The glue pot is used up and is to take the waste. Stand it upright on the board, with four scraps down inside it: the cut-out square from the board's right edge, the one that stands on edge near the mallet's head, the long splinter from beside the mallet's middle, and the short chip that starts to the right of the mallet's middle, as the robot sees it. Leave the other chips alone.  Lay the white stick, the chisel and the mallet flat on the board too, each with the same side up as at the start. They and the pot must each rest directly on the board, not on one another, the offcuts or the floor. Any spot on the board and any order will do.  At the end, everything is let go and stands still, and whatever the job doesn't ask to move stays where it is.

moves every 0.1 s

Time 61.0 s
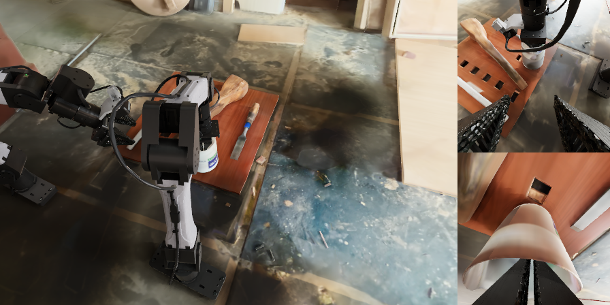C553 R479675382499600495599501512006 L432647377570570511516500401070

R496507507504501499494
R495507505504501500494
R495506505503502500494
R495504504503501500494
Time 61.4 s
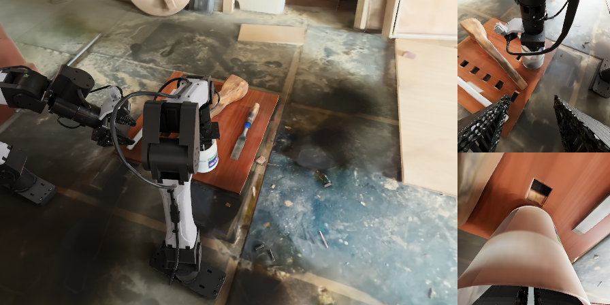C553 R479677382500600495599501512006 L432647377570570511516500401070

R495502504503501500494
R495501503503501499494
R495500503503501499494
R495499503503501499494
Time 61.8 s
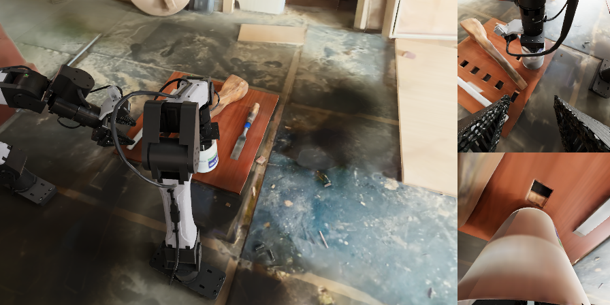C553 R479678383499600496599501512006 L432647377570570511516500401070

R496499503503502499494
R496499503503502499494
R497498503503501499494
R499496503
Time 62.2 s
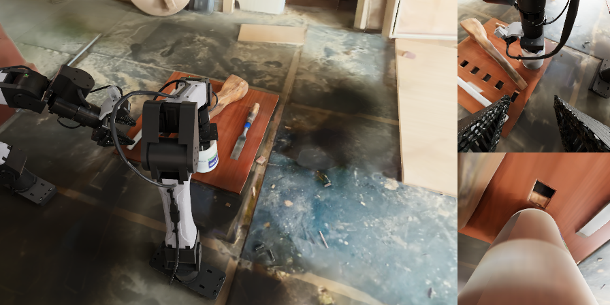C553 R477679383499600496599501511006 L432647377570570511516500401070

R500495502
R501495502
R501495501
R501495501
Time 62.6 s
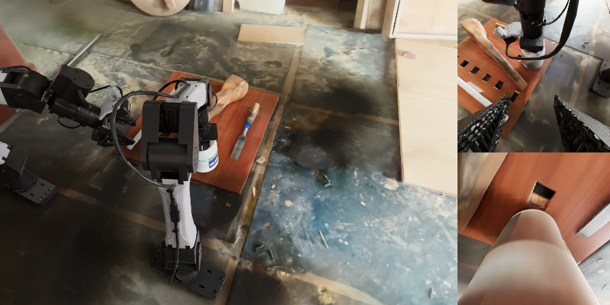C553 R477679383500600497599501511006 L432647377570570511516500401070

R501495501
R500495501
R500496500
R500498499
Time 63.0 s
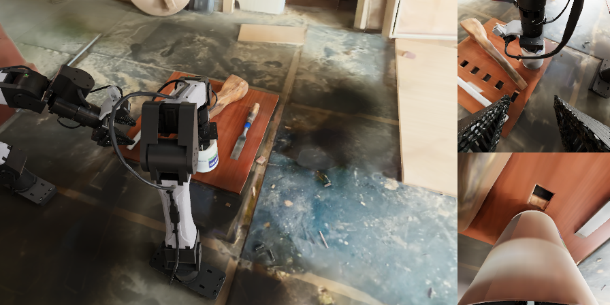C553 R477678384500600499599500511006 L432647377570570511516500401070

hold
hold
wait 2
R500500499499500500514
R500500499499500500508
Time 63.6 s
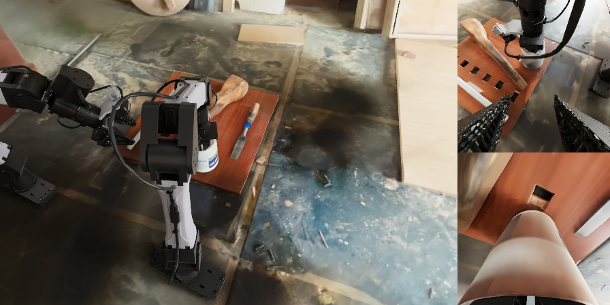C553 R477678384500600499599500511008 L432647377570570511516500401070

R500500499499500500506
hold
R500476499
R500452499
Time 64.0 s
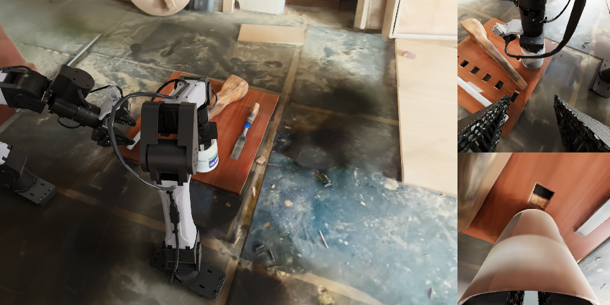C553 R477676384500600498599501511015 L432647377570570511516500401070

R504431497
R508422493
R519444476
R529467465494499500500
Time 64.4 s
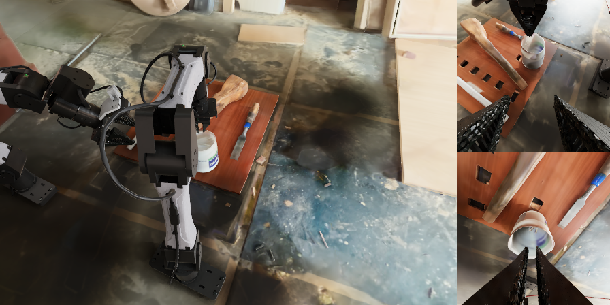C553 R479655385500600504599500511015 L432647377570570511516500401070

R539489458493498500500
R541500461494497501500
R538505464495496501500
R536507468497495500516
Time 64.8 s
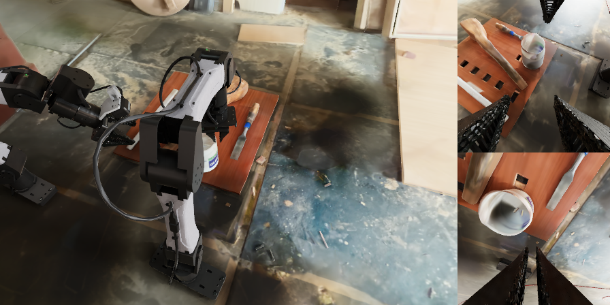C553 R492653374499600499600501509018 L432647377570570511516500401070

R535508471498494500516
R536509473500494500509
R538511477501494500500
R539513478502494499500
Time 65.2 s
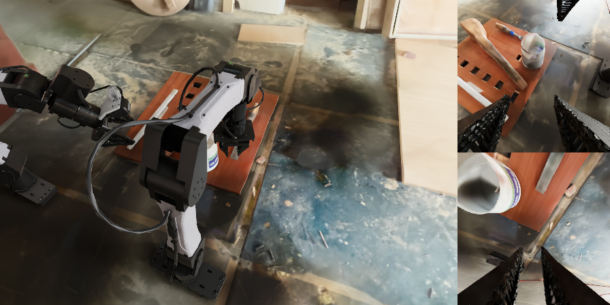C553 R503656363498600496599503510030 L432647377570570511516500401070

R538514480502494499500
R538514480503494499500
R539513480503494499500
R539514480503494498500
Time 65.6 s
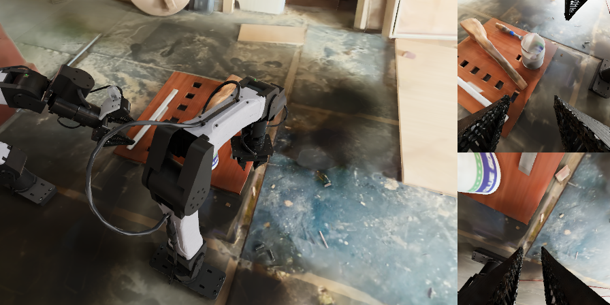C553 R514661355497600497599503511030 L432647377570570511516500401070

R539514479502494498500
R539514479502494498500
R539513479502494498500
R539515478502494499500
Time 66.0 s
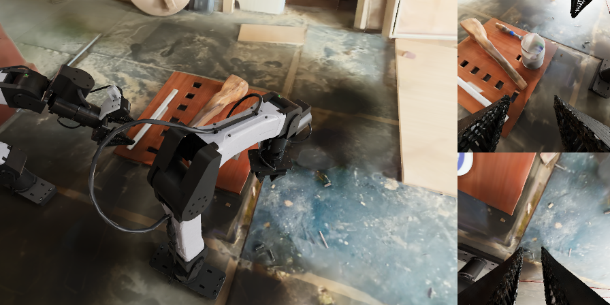C553 R525664347499600499599501512030 L432647377570570511516500401070

R539518477501494500500
R538521477500494501500
R538524477499494502500
R539526477499494502500
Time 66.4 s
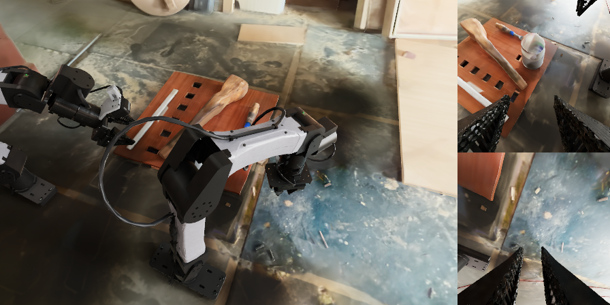C553 R535666340500600500599500513030 L432647377570570511516500401070

R539524477499494501500
R541522477500494501500
R543520478501494500500
R546518479501494499500
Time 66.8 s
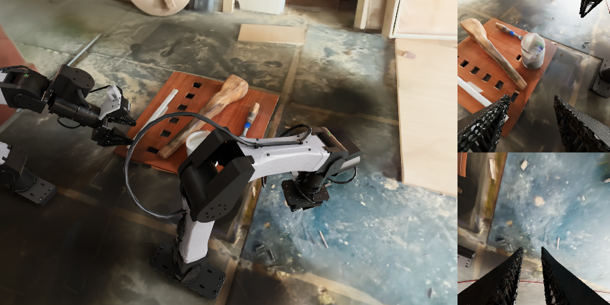C553 R546673330498600498599503515030 L432647377570570511516500401070

R546518479501495499500
R545519478501495499500
R543520478501495500500
R532516484501495500500
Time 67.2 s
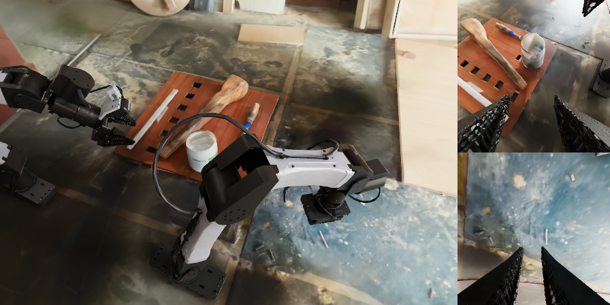C553 R557677323499600499599502517030 L432647377570570511516500401070

R526519488501496500500
R521522491501496500500
R522525491500497501500
R521523491
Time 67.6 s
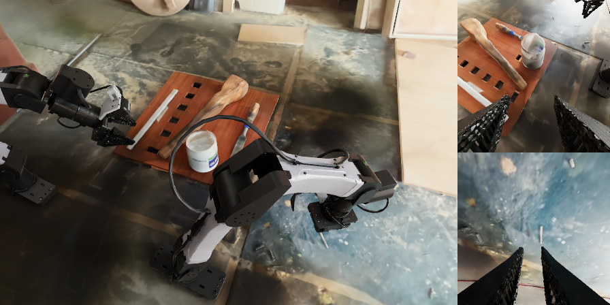C553 R561681320498600499598502519030 L432647377570570511516500401070

R518521493
R514519495
R512519496
R510521496
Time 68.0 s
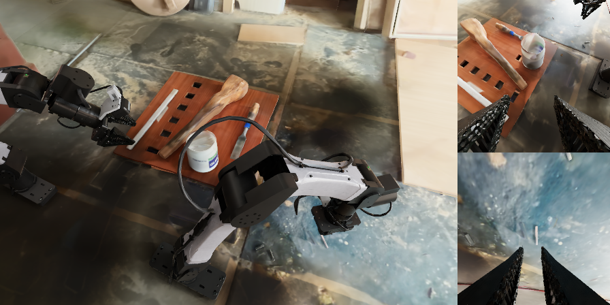C553 R564683320500600499598500520030 L432647377570570511516500401070

R508523495
R506524494
R504525494
R502523494500499503500
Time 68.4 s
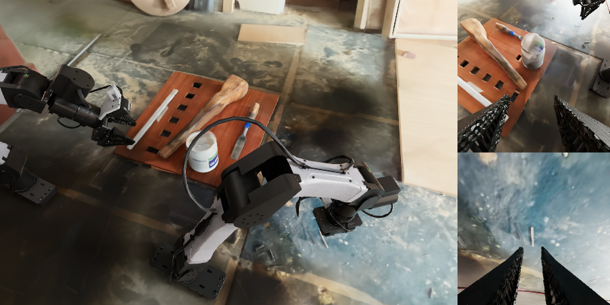C553 R566685320502600500598499520030 L432647377570570511516500401070

R500521494500499503500
R500519494500500504500
R500518494500500504500
R500517494500500504500
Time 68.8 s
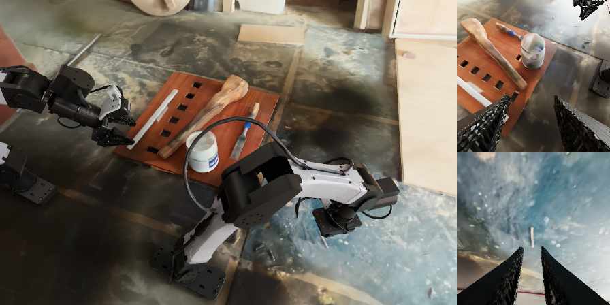C553 R566686319502600500598499520030 L432647377570570511516500401070

R500517495500500504500
R500515496500500503500
R500509498
R500503501
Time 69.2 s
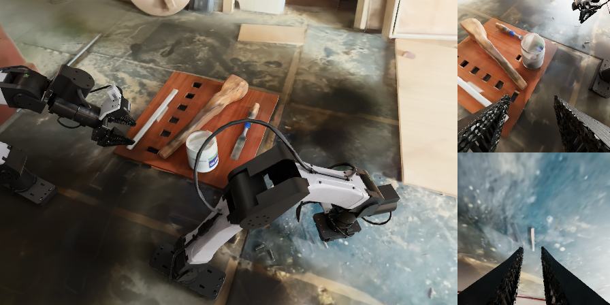C553 R566690318499600499598501520030 L432647377570570511516500401070

hold
hold
R498501501
hold
hold
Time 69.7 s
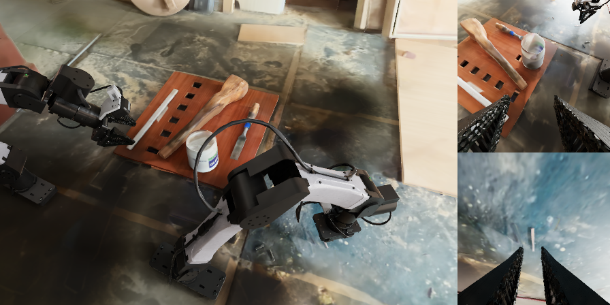C553 R566690318499600499598501521030 L432647377570570511516500401070

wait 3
R500505501500499500500
R500510500500498500500
R500513500500497500500
R501513501500497500500
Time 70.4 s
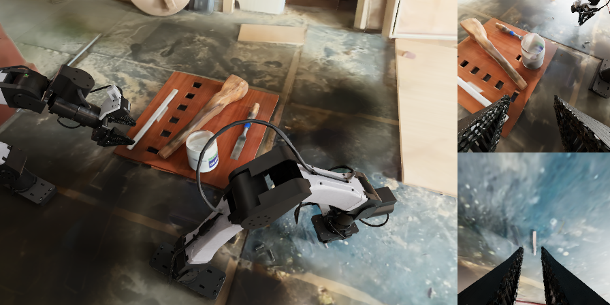C553 R565693318498600499598502522030 L432647377570570511516500401070

R502511501500497500500
R503509501
R502509501500497499500
R501510501500497499500
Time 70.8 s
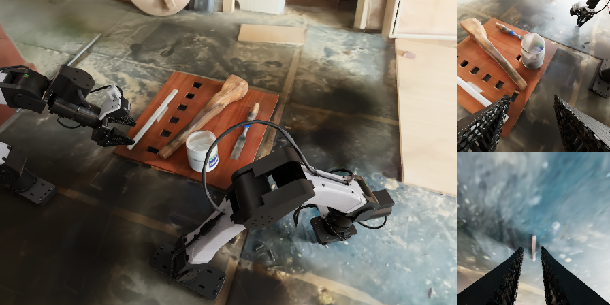C553 R566696318498600499597502524030 L432647377570570511516500401070

R501507501
R502505501
R502505501
R502505502
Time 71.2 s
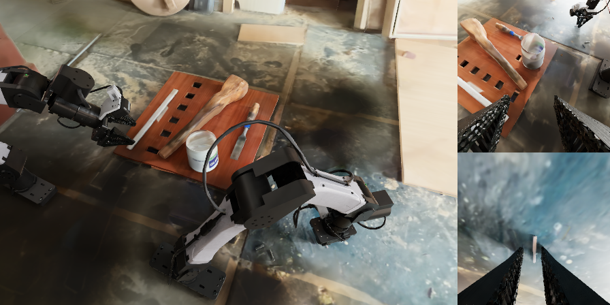C553 R566696318498600499597502525030 L432647377570570511516500401070

R502505502
R502505501
R502505502
R502505502
R502505501
R502505501
R502505502
R502505501
R502505501
R502505501
R501503501500499500470
R500501501500499500470
R497500500500499501488
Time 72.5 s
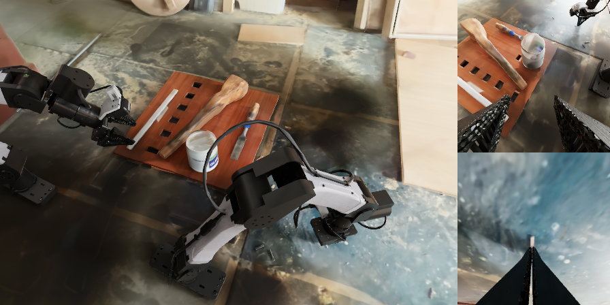C553 R566696318499600500597501525003 L432647377570570511516500401070

R497500500
R497501500
R497501500
R497501500
R497501500
R497501500
R497501500
R497501500
R497501500
R497501500
R497501500
R497500500
R491479505500503501497
R484458510500506501497
R469445520500513501497
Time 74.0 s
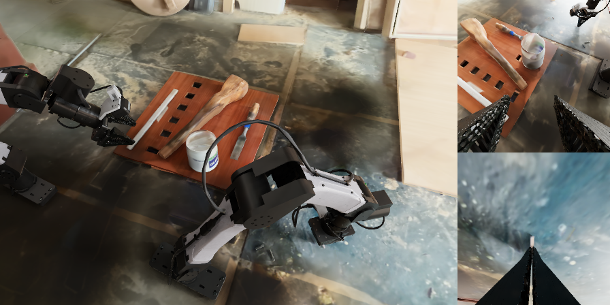C553 R563695318495600499597505524004 L432647377570570511516500401070

R462434531500520497497
R457431539500524495497
R452436538500528496497
R451443535500530498497
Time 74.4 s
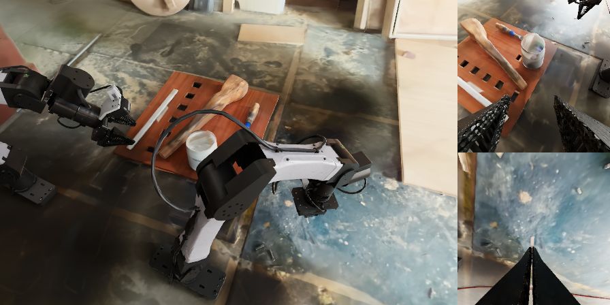C553 R550678331497600499600503508004 L432647377570570511516500401070

R449446532500532498497
R450445532500533498497
R450443532500533497497
R457448529501531496497
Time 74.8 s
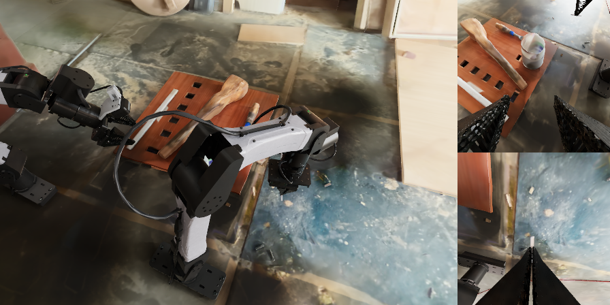C553 R535668341494600497599505488004 L432647377570570511516500401070

R465452527502528495497
R470456524503526494497
R470462524503525494497
R469466526503524494497
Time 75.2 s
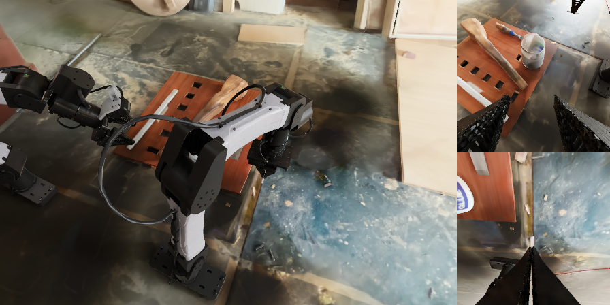C553 R521660350493600494594504466004 L432647377570570511516500401070

R468469527504523493497
R469472528505523493497
R469474529505523493497
R470475530506523493497
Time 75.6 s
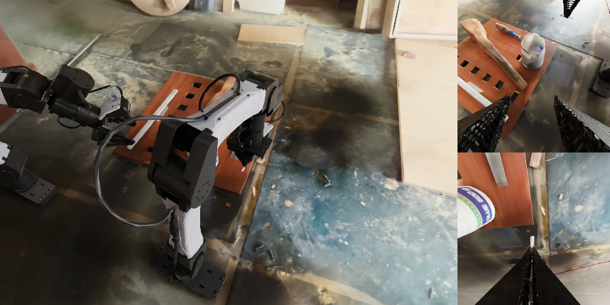C553 R509658358494600492588502452004 L432647377570570511516500401070

R471475531507523493497
R470478531506523493497
R471480531506523494497
R470482532505523495497
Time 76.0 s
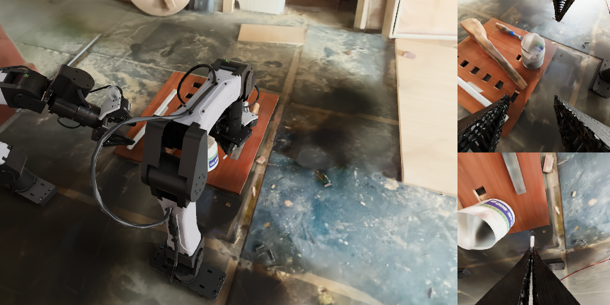C553 R497656367496600495580500439004 L432647377570570511516500401070

R471485533504523496497
R470488533504523496497
R469488533504523496497
R469487532504523496497
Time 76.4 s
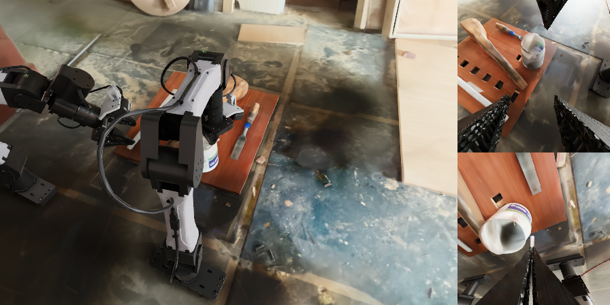C553 R485656376497600494569498428004 L432647377570570511516500401070

R473492530504521496497
R477498527504519497497
R486504519504516497497
R493506518506512497497
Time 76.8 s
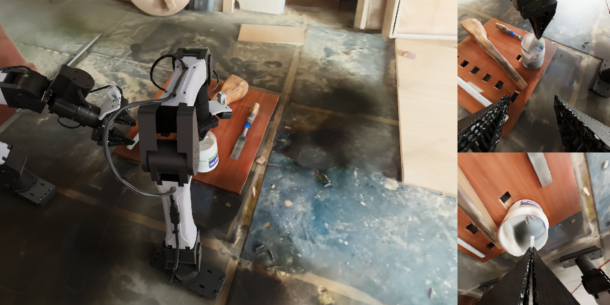C553 R478658380497600492560495420004 L432647377570570511516500401070

R499508517507509497497
R501513514507506497497
R502520513507504497497
R502522514507503497497
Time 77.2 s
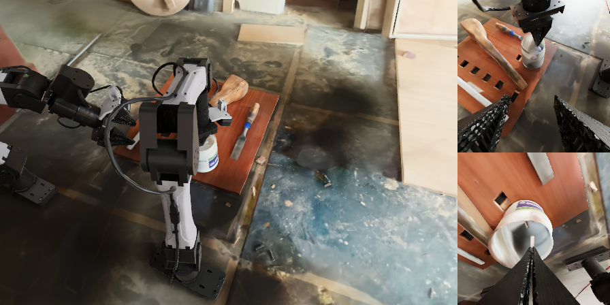C553 R477666379497599490555494417004 L432647377570570511516500401070

R502514516508503497497
R502510519509503496497
R502509519509502496497
R502510516508502497497
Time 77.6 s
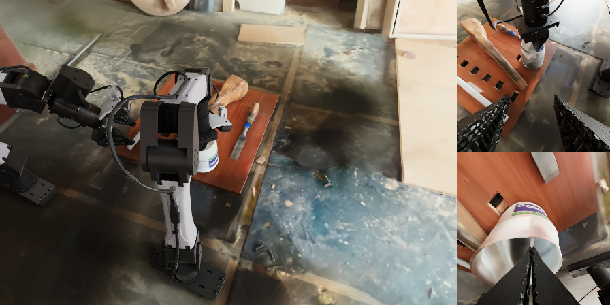C553 R477671380497600492555495416004 L432647377570570511516500401070

R502509515507502497497
R502507515507502497497
R503505516507502497497
R502505515507502497497
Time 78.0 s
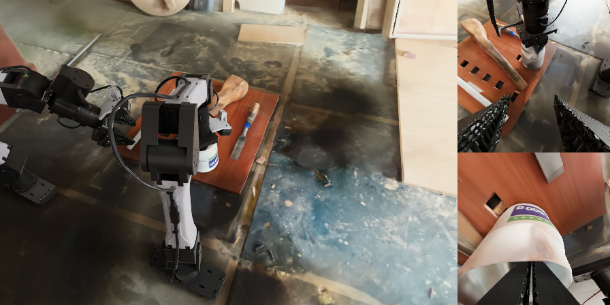C553 R477676380497600493555496416004 L432647377570570511516500401070

R502505514506502497497
R502505514506502497497
R502502514506502497497
R502500513505502497497
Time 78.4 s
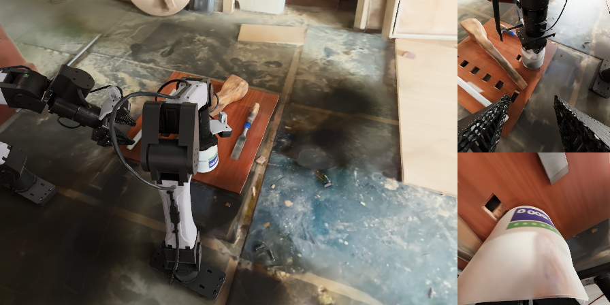C553 R477678381497600494555497416004 L432647377570570511516500401070

R502498512505502497497
R502497511505502497497
R502496511505502497497
R502496511504502497497
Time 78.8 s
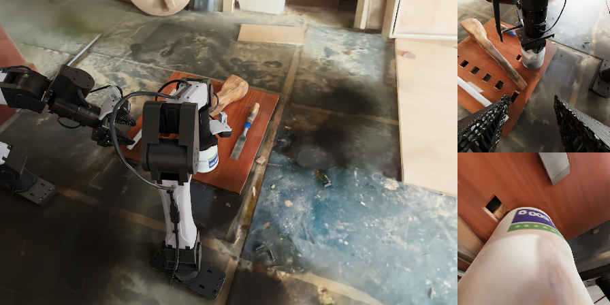C553 R477678381497600495554497416004 L432647377570570511516500401070

R501496509504502497497
R502496508504501498497
R503496507503501498497
R504496505502501498497
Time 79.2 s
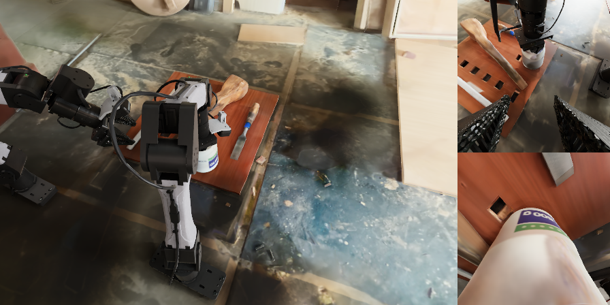C553 R476678383498600497553499415004 L432647377570570511516500401070

R503496503
R503496503
R502496503
R501496503
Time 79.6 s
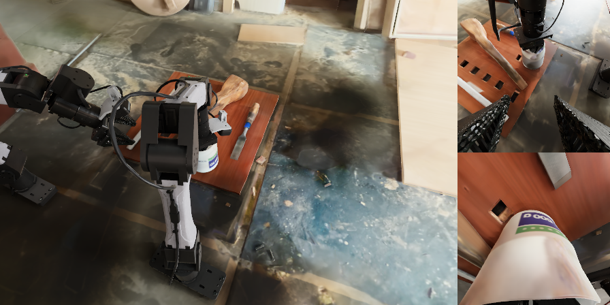C553 R477678383499600498553499415004 L432647377570570511516500401070

R501498501
hold
hold
hold
R500500499500499500514
